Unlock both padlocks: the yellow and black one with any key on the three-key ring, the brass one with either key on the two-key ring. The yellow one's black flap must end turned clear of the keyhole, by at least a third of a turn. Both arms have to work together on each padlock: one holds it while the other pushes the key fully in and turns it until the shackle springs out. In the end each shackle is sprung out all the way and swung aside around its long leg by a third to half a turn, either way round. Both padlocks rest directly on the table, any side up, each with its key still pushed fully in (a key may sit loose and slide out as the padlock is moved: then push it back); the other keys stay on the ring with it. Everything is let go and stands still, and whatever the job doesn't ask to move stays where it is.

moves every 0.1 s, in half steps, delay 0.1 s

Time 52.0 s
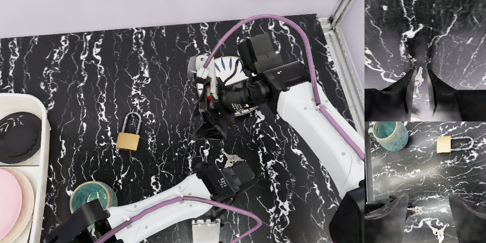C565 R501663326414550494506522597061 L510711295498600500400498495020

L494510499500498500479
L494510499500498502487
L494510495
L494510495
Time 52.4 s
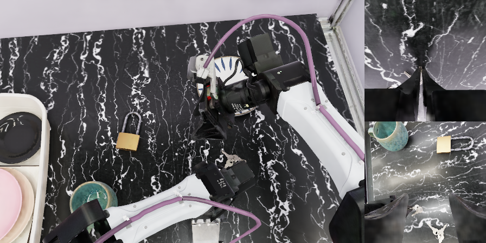C565 R501663326414550494506522597061 L510711296499600500400499495004

L496510496
L496510498
L496510498
L496510498
L496510498
L496510498
L496510498
L496510498
L496510498
L498498498
L500488500
L500464500
L500438500
L502410500
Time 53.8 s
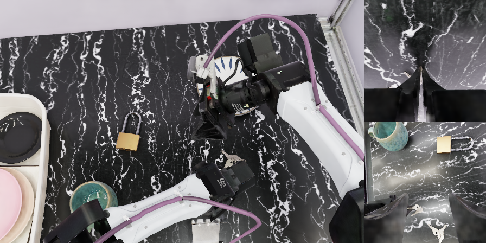C565 R501663326414550494506522597061 L510710296498600500400498495004

L504388500
L500400498
L495418493504486496496
R502502498 L489434493507470493496
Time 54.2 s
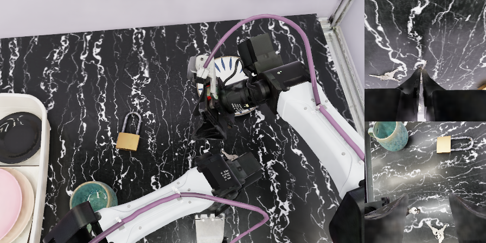C565 R501663326414550494506522597061 L512701297498600500400498495004

R502502496 L493434493513456487496
R503502494 L496426498518446482496
R503502494 L504422500520442478496
R505504492 L510422503522440476496
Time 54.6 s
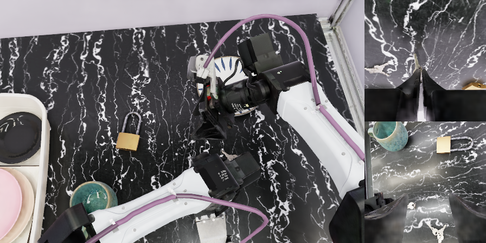C565 R501663326414550494506522597061 L509698297499600502403499477004

R505504490 L512426499522440476496
R505504488 L512430497522440476496
R505506486 L508430497522440476496
R507506485 L508426501521440474496
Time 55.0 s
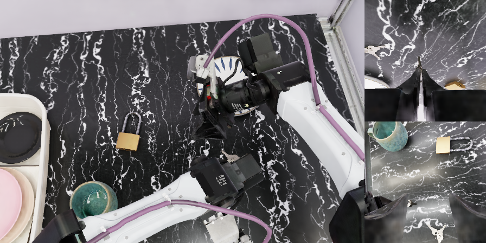C565 R501663326413550495506522597061 L509694297503599510412507453004

R507504485 L506422505519440468496
R507500485 L503420506517440463496
R507498485 L501420508514442461496
R507498485 L503418512514442457496
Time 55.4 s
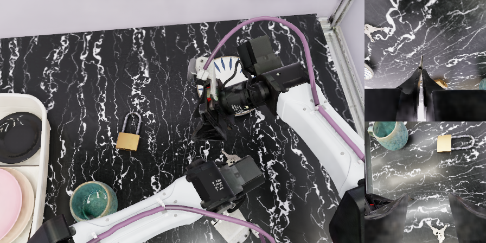C565 R501664326414550494507523597061 L508690298507598517428516433004

R507496485 L503420514512442457496
R505494484 L501422516512442457496
R506492482 L500420520512442455496
R508490483 L500420520512442455496
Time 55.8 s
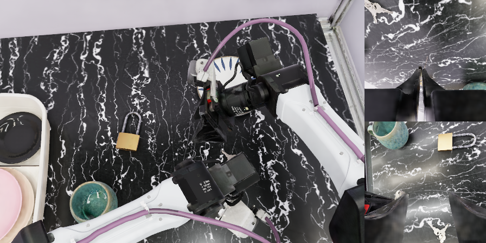C565 R501665325414550494507524597061 L506685298515596522448527419004

R508490483 L500420518512442453496
R506490482 L502418518512444453496
R506492482 L502420518512444453496
R506492482 L504418520512442453496
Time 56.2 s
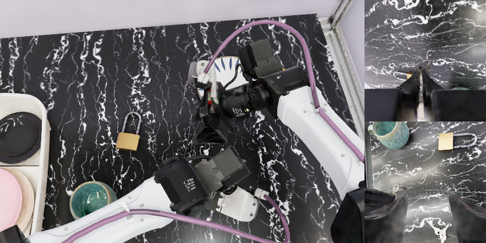C565 R502665324414550494507523597061 L504680300522593529474534410004

R504492482 L504418522512442453496
R504494482 L502420522512442453496
R501494484 L500420522512442453496
R501494484 L498418522512442453496
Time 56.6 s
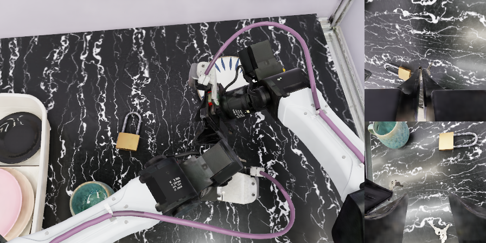C565 R502666324414550494507523597061 L503676302526589536501537407004

R501494484 L500416522515442451496
R501494484 L500416522515442451496
R501494484 L498416522515440451496
R501494484 L500416522515440451496
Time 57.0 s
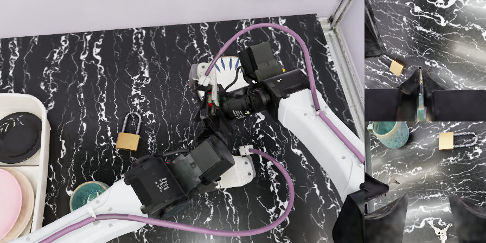C565 R502666324414550494507523597061 L501671303528585545529537412004

R500494482 L498416524515440451496
R500494482 L496416524515440451496
R500494482 L494416524515440451496
R500494482 L494414524515440451496
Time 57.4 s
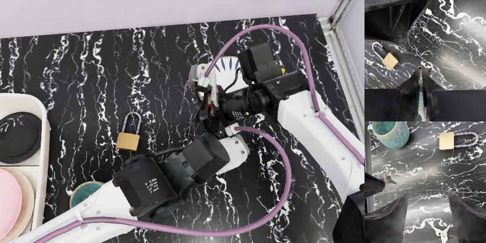C565 R501666324413550494507523597061 L499666305528580553554533423004

R502496482 L492416523515440449496
R502496482 L492416523517442449496
R501496484502502498500 L492424523517444445496
R500496482 L492432523515446443496
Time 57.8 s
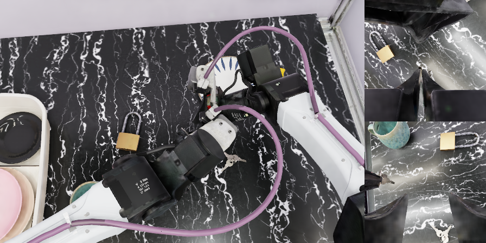C565 R501667323413550494507523597061 L497662307524575561575525439004

R500494482 L494446524514450437496
R501496484 L498454526514454433496
R503496486 L500458526516456431496
R503500486 L506454527519458429496
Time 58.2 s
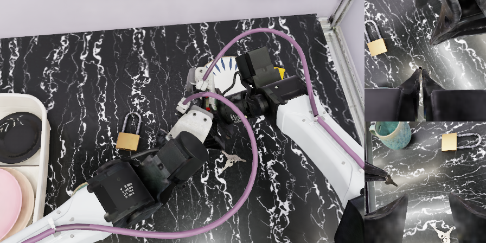C565 R500667322413549494506523597061 L493664307524571566590510457004

R503500486 L511448529519460427496
R503500486 L513446531519460425496
R503498486 L513444533519460425496
R503498486 L511444533519460425496
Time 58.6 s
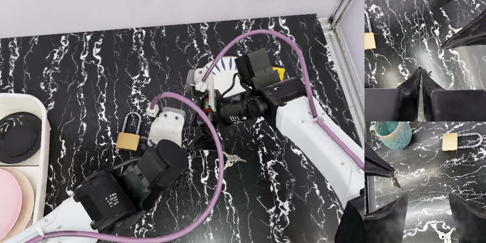C565 R500667321413549494506523597061 L491669309527564572596487475004

R501498488 L511444533521460426496
R501500488 L511442533521460426496
R501500490 L509440533521460426496
R503502490 L509438535521460424496
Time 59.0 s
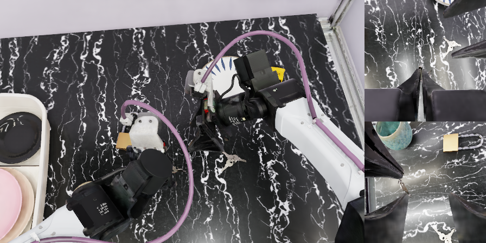C565 R499667321413549494506523597061 L490673310529558576594468489004

R503500490 L507438535521458424496
R503502490502504496500 L505436535521458424496
R501502490502504496500 L505436535521458426496
R501502490502504496500 L503434534521458426496
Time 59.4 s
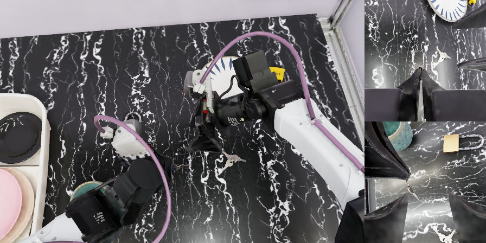C565 R499668321413549494506524597061 L488676311528550582585448503004

R501500492504504496500 L501436534521458426496
R503500492505504494500 L499438534519458425496
R503500492505504494500 L497444534519460425496
R503500494505504494500 L497450534519460427496
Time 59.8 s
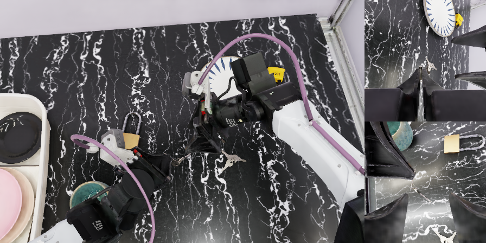C565 R498668321413548494506524597061 L487677313524542588568428515004

R503500494504504496500 L497458532517460427496
R503502494502504496500 L495462532517460429496
R505502492502502496500 L495458530517460429496
R503502492503502494500 L495454528516462431496
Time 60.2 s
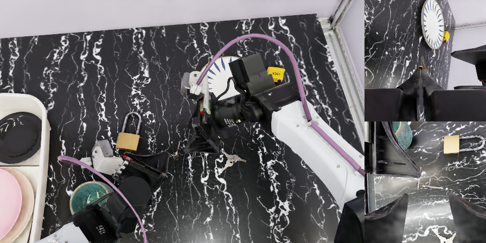C565 R497668321413548494506524597061 L485680315518535592546414524004

R503502492503502494500 L498450524516468441496
R503502492503502494500 L496452520515470445496
R505504494503504494500 L496456518515472447496
R504504496503504494500 L497464514515474449496
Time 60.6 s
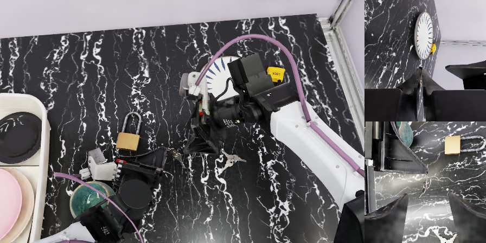C565 R497668320413549494506524597061 L484680318512530595524407527004

R502504496502504496500 L501464510514480461496
R501504494 L505458507513486469496
R501502494 L508452505512490475496
R501502494 L510454505512492481496
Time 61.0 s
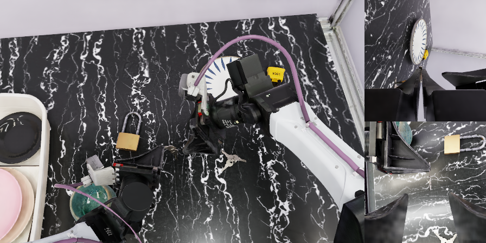C565 R497669320413549494507524597061 L483682319507528596511404527004

R502500496 L510456503512494483496
R502500496 L510456503511496485496
R505500494 L510460503511496487496
R505500494 L506466505509498489496
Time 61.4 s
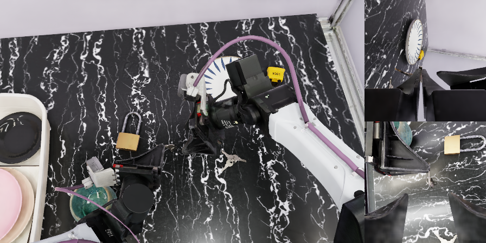C565 R496669320413549494507524597061 L483680319507526596507404526004

R504500496 L506474505507498493496
R502496498 L504480504505500494496
L504486502
L504488502
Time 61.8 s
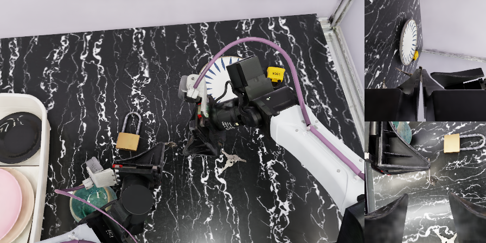C565 R497669320413550496508522597061 L483678319506523597504403523004

L504490502
L504494502
hold
hold
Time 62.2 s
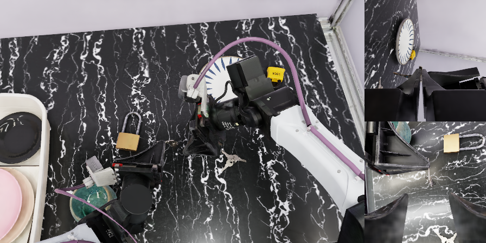C565 R497669320414550496508522597061 L484676320506522597502402522004

L500504500
L500504498
L500504498
L500504500
L500504500
L500504498
L500504498
L500504500
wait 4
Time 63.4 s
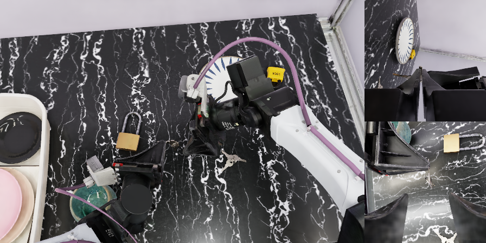C565 R497669320414550496508522597061 L484676320507522597502402522004

hold
R490500501500498500460
R480498504502494502460
R470504503502494502467
R469506507502496502495
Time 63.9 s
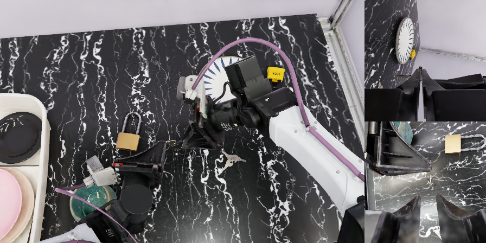C565 R496669319414550495507522597022 L484676320507522597502402522004

R471510513
R476510516
R480512516
R480514516
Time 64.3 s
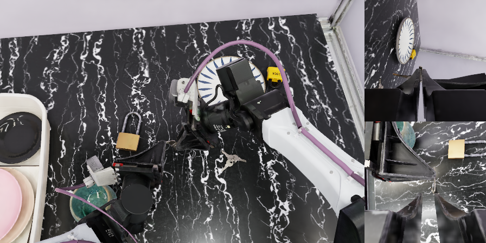C565 R492669318413549493504522598019 L484676320507522597502402522004

R478516516
R479520514
R485520515
R489518513
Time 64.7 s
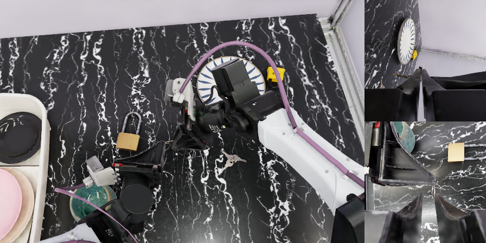C565 R490670318413549493504521598019 L484676320507523597503403523004

R493516511
R495518512 L502496500
R497518512 L502496500
R497518510 L502496500
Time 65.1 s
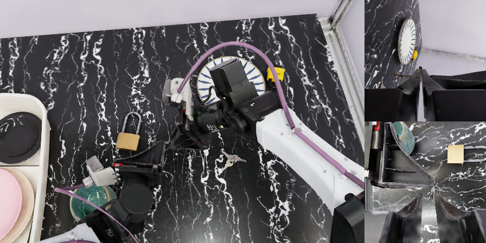C565 R489670319413548494504521598019 L484677320507523597504403523004

R499516510
R499506508
R500498504
R498494504
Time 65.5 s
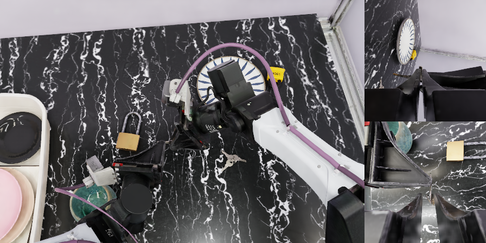C565 R489673319414550493505522597019 L484676320507522597503402522004

R498492504
R498492502
R498494502
R500494502
R500494502
R500496500
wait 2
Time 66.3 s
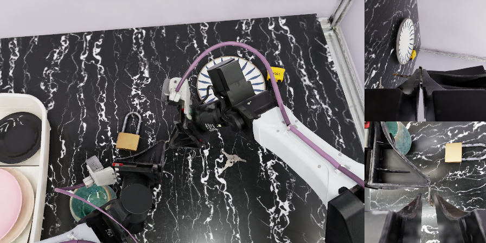C565 R488672320413549494505521598019 L484676320507522597503402522004

hold
R500500498498500500482
R500500498498500500482
R500500498498500500489
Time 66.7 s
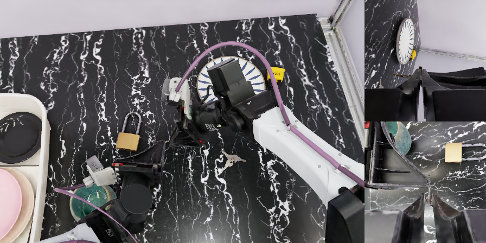C565 R488672320413549494505522597009 L484676320507522597503402522004

R502500502500500500495
R502500502500500500495
R502500502500500500495
L500502498498500500514
L500502500498500500514
L500502500498500500513
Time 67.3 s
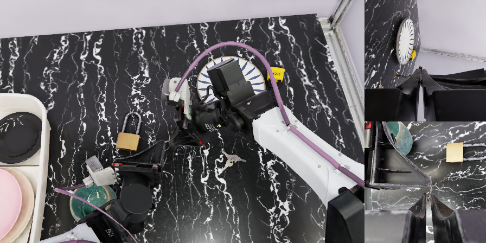C565 R488672320413549493505522597006 L484676320507522597502402522016

hold
hold
hold
hold
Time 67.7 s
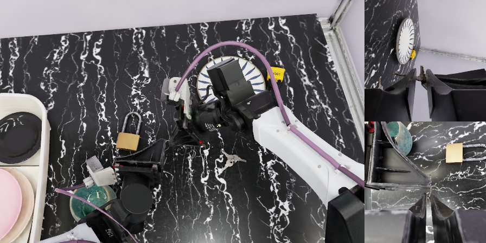C565 R488672320413549494505522597006 L484676320507523597502403522017

L499494486
L499490472
R500502498 L495484447502500500517
L486482432502496500517
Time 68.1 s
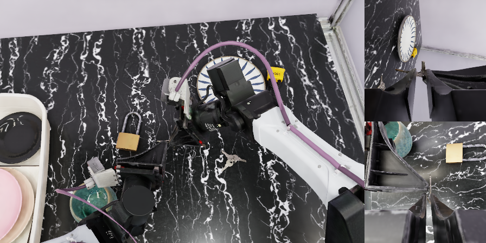C565 R488672320413549494505522597006 L486674317510523597502403522022

R504492496500508498495 L470504455495504516540
R511480493502514498495 L459524486485512529540
R515468491504520498495 L453540514480520538539
R521456490506524501495 L456552520476528546517
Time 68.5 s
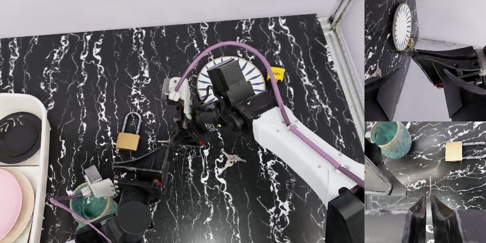C565 R489672320414550495508523597006 L485670312514523596504403523069

R519444492508526501495 L469556513473538550506
R518446496508528503495 L481552508471542550500
R518452496508528501495 L487540509473546548500
R519460494506530501495 L491532509474546544500
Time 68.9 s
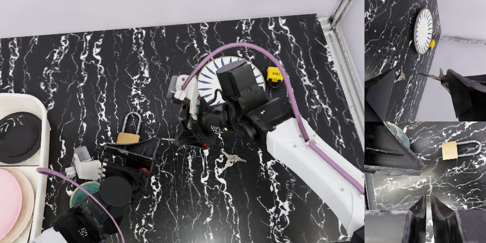C565 R492665318414551505518520596006 L479676316519538590526409533080

R518460496506530501495 L487532507474548544500
R518458496506530501495 L483536506474546544500
R518456498506530501495 L483538506474548544500
R520456498506530501495 L481546506472548546500
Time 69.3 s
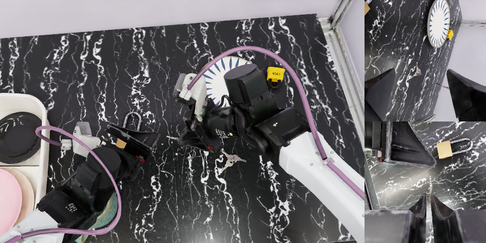C565 R494660317416552516529518594006 L477677319528551581547419535080

R520460496506530501495 L480554504469548547500
R525462494504530500495 L478554502470546545500
R525466492504530498495 L476550502472546546500
R525466492502532498495 L474548502472546544500
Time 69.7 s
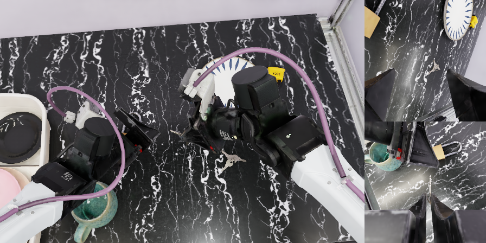C565 R496653316418551527539514591006 L474680323531566569567434533080

R527468490502532498495 L470546503472546544500
R527468490500532498495 L468546503472544544500
R529464493502532500495 L466548501470544543500
R529462495502532500495 L464546501470544543500
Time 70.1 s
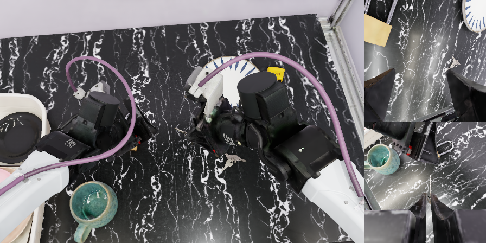C565 R499648315422551536549513586006 L472683326529578555583451525080

R526458496504532500495 L462546500470544543500
R526452498506532501495 L460544500470544543500
R526446498508534503495 L458544498468542543500
R528444499508534503495 L458542498468542543500
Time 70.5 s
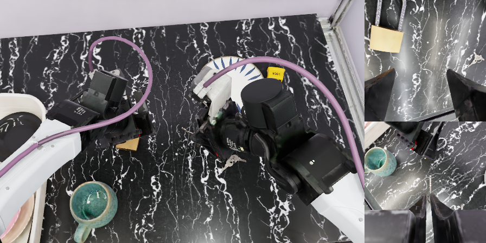C565 R501645313428553545558511581006 L469686330523588541594469513080

R528444499508534503495 L454544498468542545500
R528444499508534503495 L450544497468542545500
R526452500508530503495 L451548491472534540500
R524462502506526505495 L453550488477524532500
